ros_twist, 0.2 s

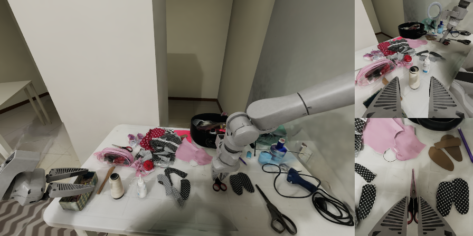R 317 -158 55, 23 1 -97, 7 -100 1, 24. L 209 349 171, 53 -63 -57, -76 -65 0, 79. Base. Camera -119 28 616, 87 0 -50, 1 -100 1

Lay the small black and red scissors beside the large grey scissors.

right_twist: {linear: {x: -0.107, y: -0.036, z: 0.012}, angular: {x: 0.02, y: -0.06, z: -0.04}}
right_gripper: {position: 0.000}
left_twist: {linear: {x: 0.000, y: 0.000, z: 0.000}, angular: {x: 0.00, y: 0.00, z: 0.00}}
left_gripper: {position: 0.080}
cmd_vel: {linear: {x: 0.000, y: 0.000}, angular: {z: 0.00}}
